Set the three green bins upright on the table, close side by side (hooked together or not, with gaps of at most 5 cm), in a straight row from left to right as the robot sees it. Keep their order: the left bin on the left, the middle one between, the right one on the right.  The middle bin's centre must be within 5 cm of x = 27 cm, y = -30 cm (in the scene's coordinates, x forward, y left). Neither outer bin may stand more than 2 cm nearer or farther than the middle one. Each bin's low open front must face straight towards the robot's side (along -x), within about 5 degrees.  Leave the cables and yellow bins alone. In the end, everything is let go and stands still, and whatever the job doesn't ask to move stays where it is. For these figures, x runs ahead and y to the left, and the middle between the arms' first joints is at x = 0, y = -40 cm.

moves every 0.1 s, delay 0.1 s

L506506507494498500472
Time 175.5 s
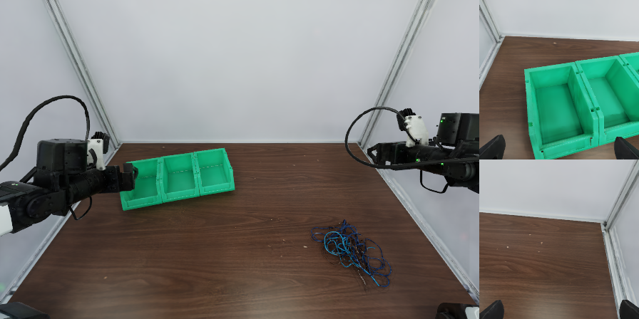C539 R605592374492547588599497510094 L418602364503551586600496499088

L512512515489495500472
L518516523483493499482
L519512528483490499500
L516509528483487498500
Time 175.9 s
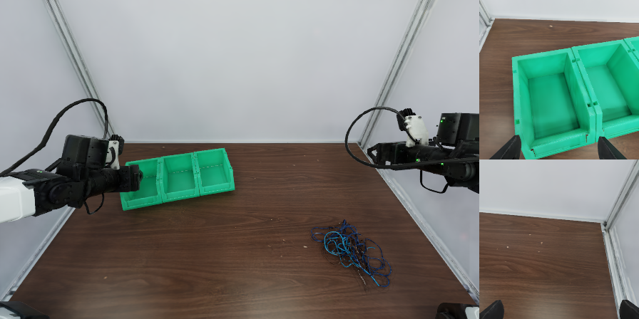C539 R605592374492547588599497510094 L424609369501564577600497502066

L515511526482486499500
L508508516486489499500
L506508512487490500500
L504507508488490500500
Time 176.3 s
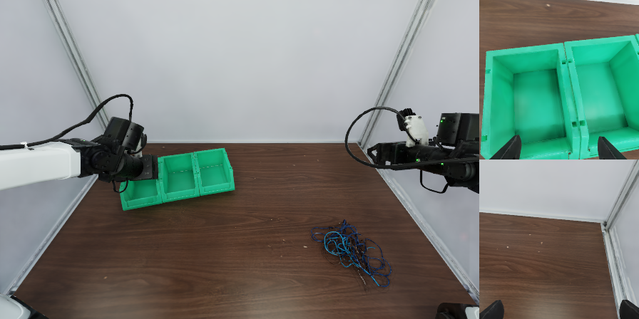C539 R605592374492547588599497510094 L430614376496576564599497510066

L507504513489491500500
L505503511491492500500
L503503507492493501500
L502500505493494501500
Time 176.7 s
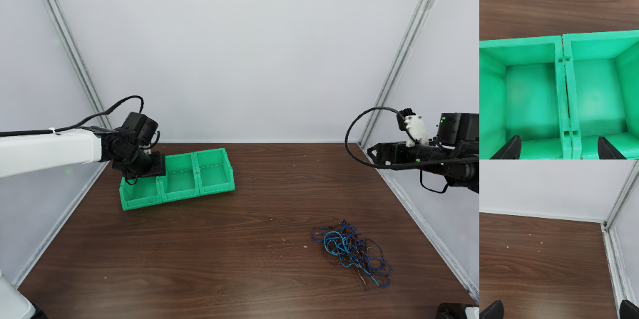C539 R605592374492547588599497510094 L432618380492583555599499517066

L503498506495495501500
L503499506495495501500
L503500505495495501500
L503499506495495500500
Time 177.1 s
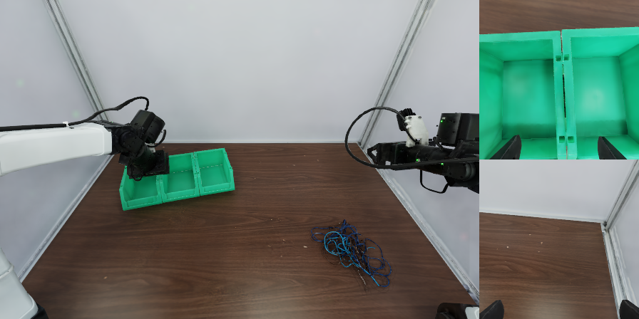C539 R605592374492547588599497510094 L434619382490586550598500519066

L503498506496496500500
L501497504497497500500
L501495502
L500495501
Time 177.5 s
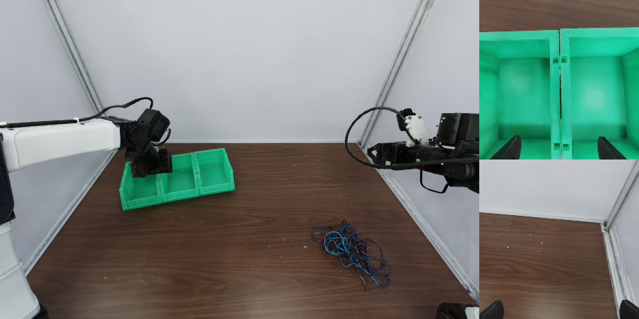C539 R605592374492547588599497510094 L434620383489588547598501521066

L500494501
L501494502
L501494502
L501494502
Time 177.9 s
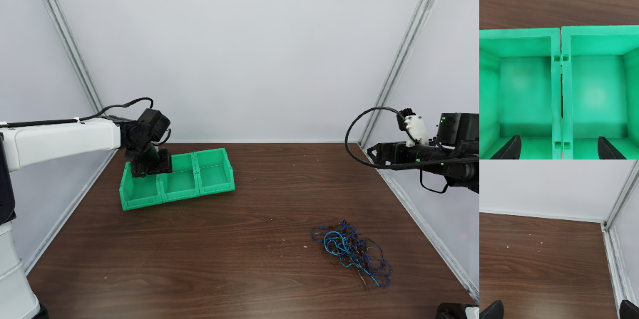C539 R605592374492547588599497510094 L434619383489588547598501522066

L500497501
hold
hold
hold
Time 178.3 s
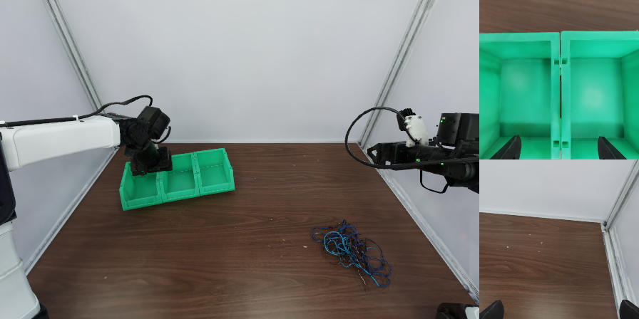C539 R605592374492547588599497510094 L434619383489588546597500523066

hold
L499512508
L497523513
L497525515
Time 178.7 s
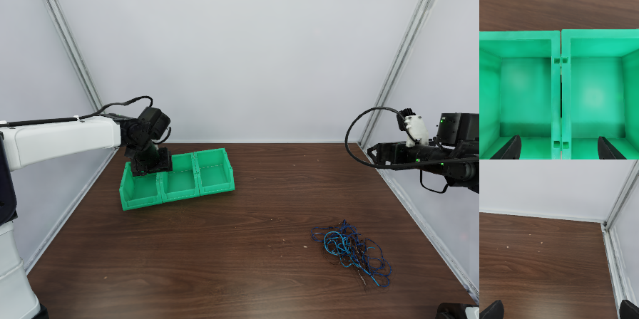C539 R605592374492547588599497510094 L435622384488588545597501523066

L497525516
L495521515
L493519514
L493520512
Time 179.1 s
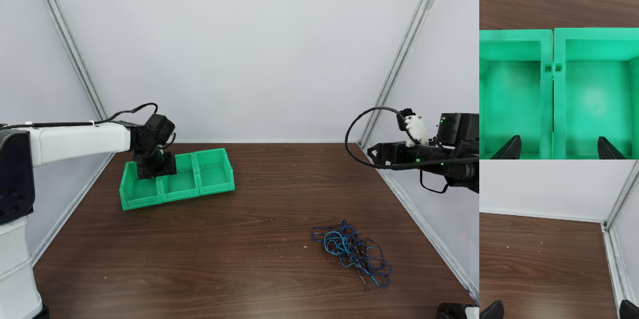C539 R605592374492547588599497510094 L435627388488588546597501524066

L494519509
L495516506
L495515505500501500500
L494515504
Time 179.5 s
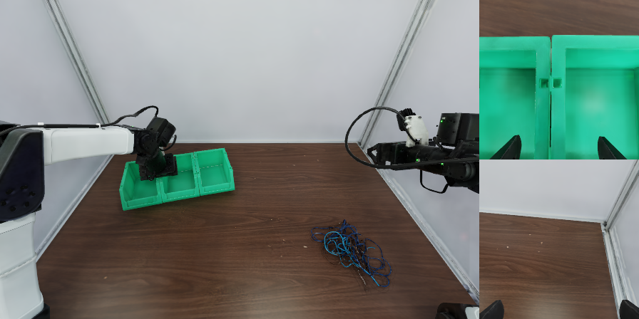C539 R605592374492547588599497510094 L435630390488588547597501524066

L494516504
L493516504
L494514503
L494511501
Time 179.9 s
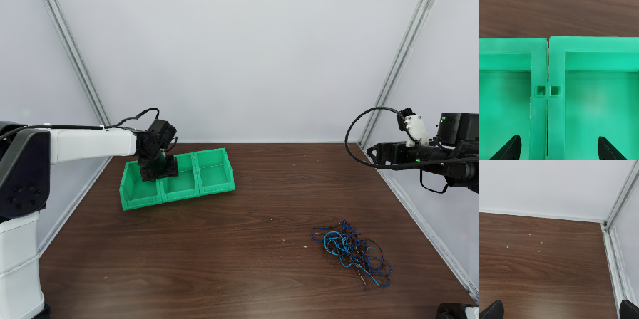C539 R605592374492547588599497510094 L434633392488588547597501524066

L495509500
L495508499
L494508499
L494508499
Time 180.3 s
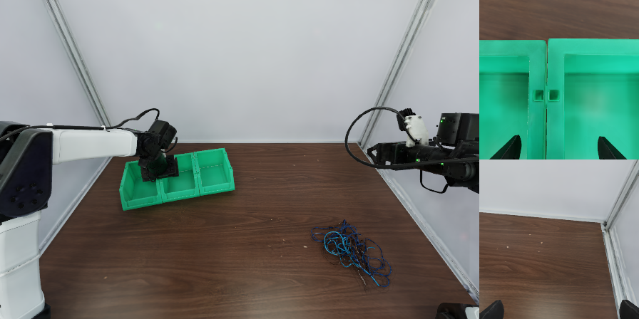C539 R605592374492547588599497510094 L434633392488587547597500524066

L495507498
L497504499
hold
hold
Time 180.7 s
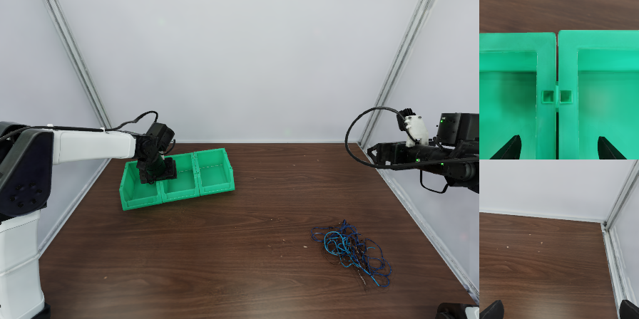C539 R605592374492547588599497510094 L433635391488588546597501523066

hold
hold
hold
hold
L500499500500499500460
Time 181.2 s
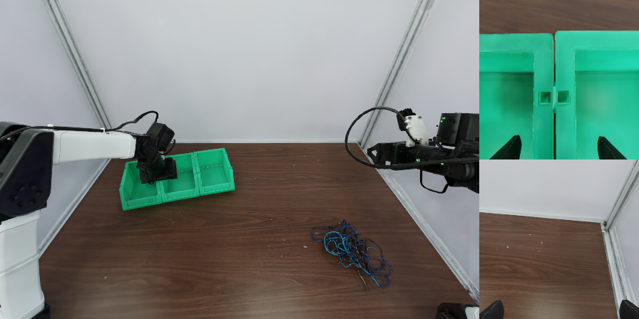C539 R605592374492547588599497510094 L433635392489588546597501523066

L500499500500499500460
L500499500500499500460
L500499500500499500474
L500499499500500500478
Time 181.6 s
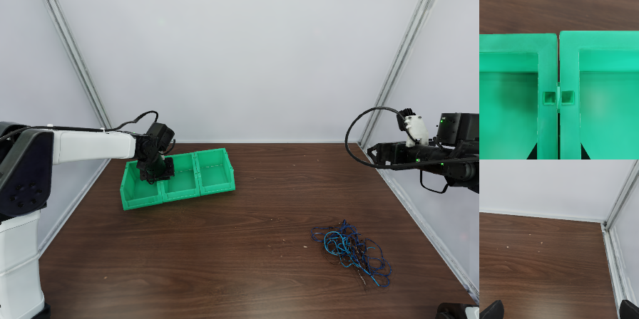C539 R605592374492547588599497510094 L433635392489588547597501523022

L500499499500500500479
L500499499500500500479
L505499492
L510499484500502500490
L517500471500504500490
L523500460499505500490
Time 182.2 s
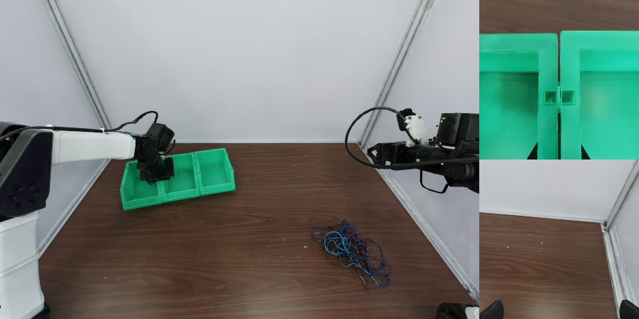C539 R605592374492547588599497510094 L434635389489587548597500523022

L525499460499506500490
L527499459498507500490
L527499459499507500490
L523499463498506500490
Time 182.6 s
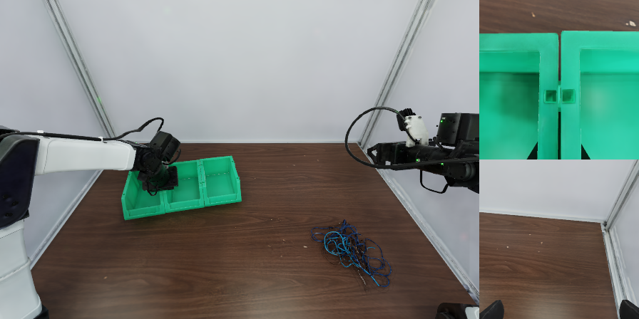C539 R605592374492547588599497510094 L440635379491587549598501518022

L524499460498507500490
L525498459498507500490
L520498461498506500490
L522498459498506500490
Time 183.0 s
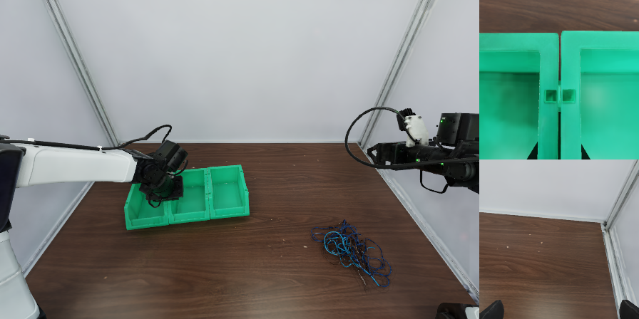C539 R605592374492547588599497510094 L448635367494587549599500511022

L522498458499506501490
L519498461499505501490
L518498462499505501490
L515498467499504501490
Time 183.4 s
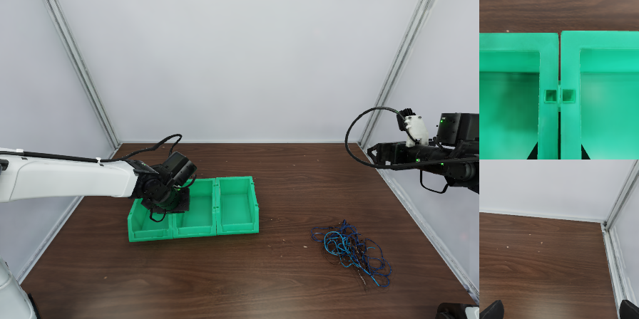C539 R605592374492547588599497510094 L455635358497587549600500505022

L511498470499503501490
L509498473498503501490
L506498477
L505497480
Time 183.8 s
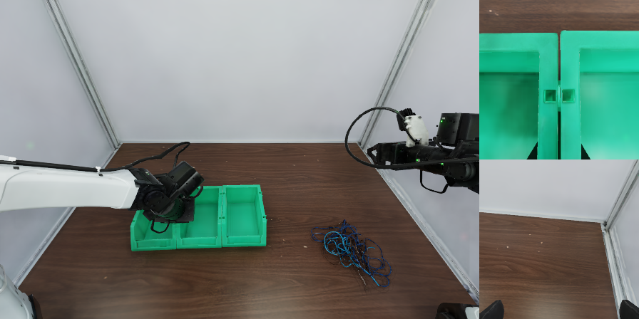C539 R605592374492547588599497510094 L459635352498587549600501502022

L503497482499502501490
L503498482
L503498483
L503497484499502501490
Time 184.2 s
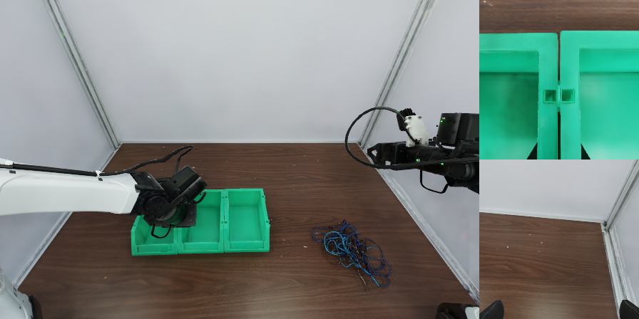C539 R605592374492547588599497510094 L460635349499587549600501501022

L503497485
L502497487
L500497489
L499497491
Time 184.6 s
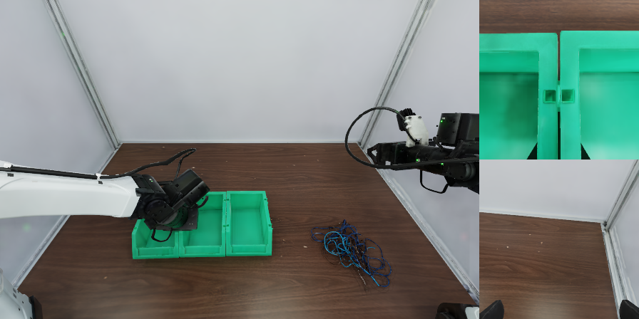C539 R605592374492547588599497510094 L462635347499587549600501501022

L498497492
L498497492
L498497492
L498497493
L498497496
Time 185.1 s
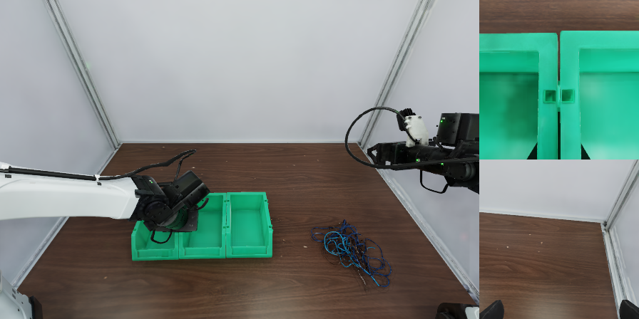C539 R605592374492547588599497510094 L462635345499587549600501501022

L499498499
hold
hold
hold
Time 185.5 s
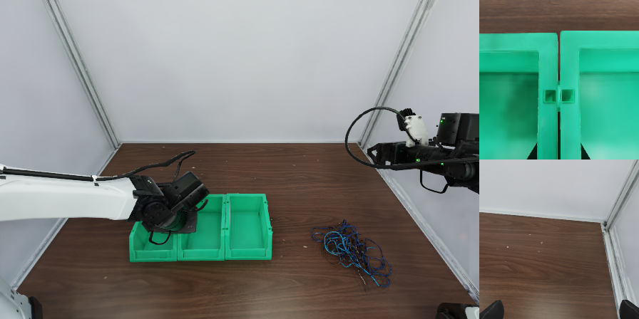C539 R605592374492547588599497510094 L461635345498588548600502501022

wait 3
L500499501500501500535
L500499501500501500535
L500499501500501499531
L502500501
L502501501
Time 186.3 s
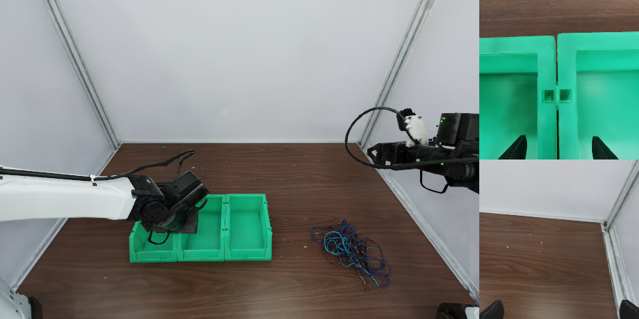C539 R605592374492547588599497510094 L461634344499588548600502498056

L502502501
L501502501
L501487497
L501472494
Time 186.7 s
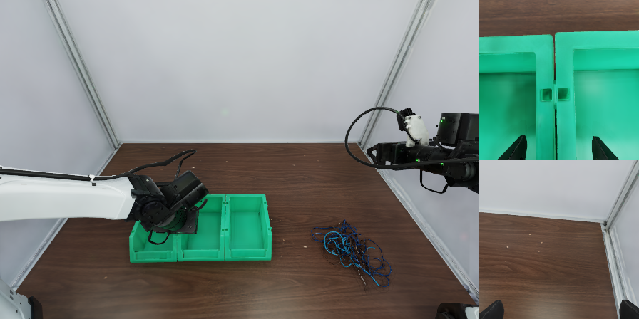C539 R605592374492547588599497510094 L461634344499588548600502498056

L501453489
L502436487
L502434486
L497442484
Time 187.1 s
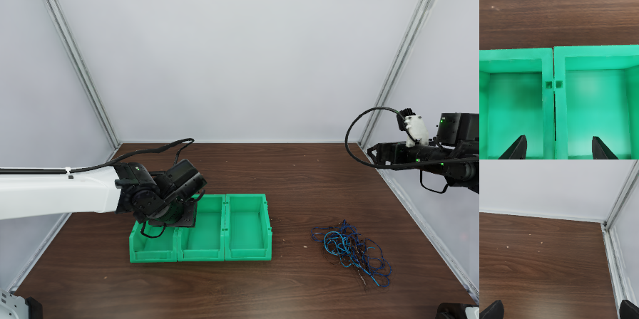C539 R605592374492547588599497510094 L464618342503587550600498497056

L492467487498497504500
L490485491498497505500
L491496495499497505500
L494497499500497503500
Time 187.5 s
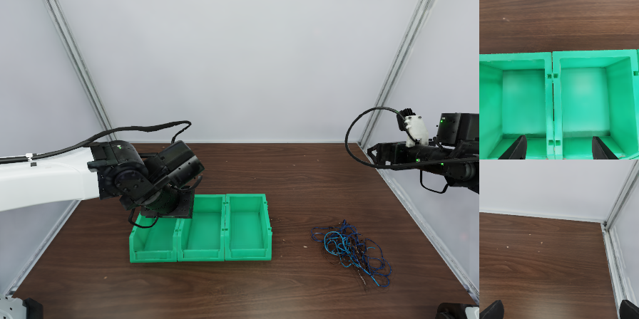C539 R605592374492547588599497510094 L462611339502588548600500497056

L497495501501498502500
L498495502502498501500
L499494503
L500495503
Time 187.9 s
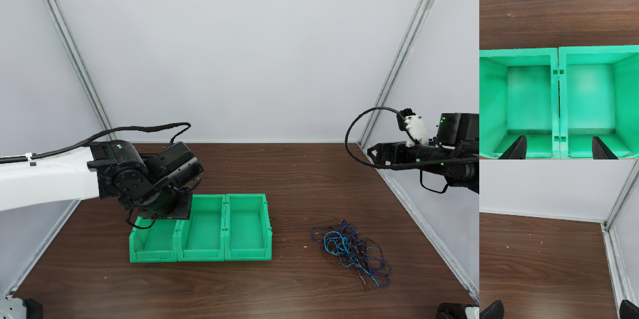C539 R605592374492547588599497510094 L461611338500588547600501498056

L500497502
L500499501
hold
hold
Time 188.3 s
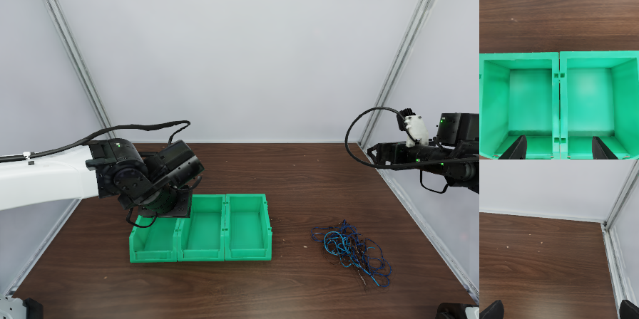C539 R605592374492547588599497510094 L461610339499587549600501499056

hold
hold
hold
hold
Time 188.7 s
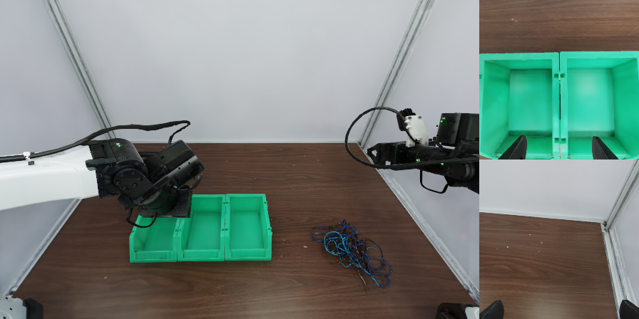C539 R605592374492547588599497510094 L461610339499587549600501499056

hold
hold
hold
hold
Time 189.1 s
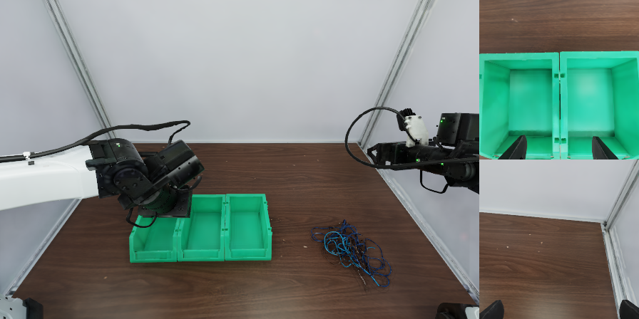C539 R605592374492547588599497510094 L461610339499587549600501499056

hold
hold
hold
hold
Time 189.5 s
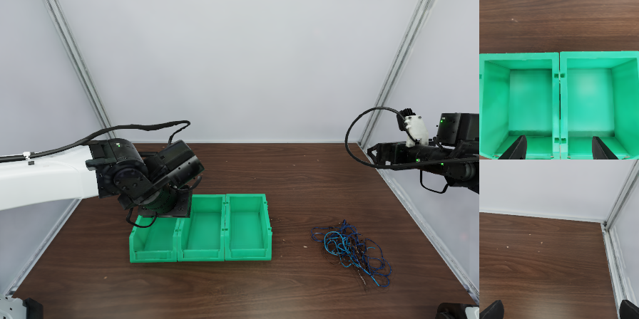C539 R605592374492547588599497510094 L461610339499587549600501499056

done
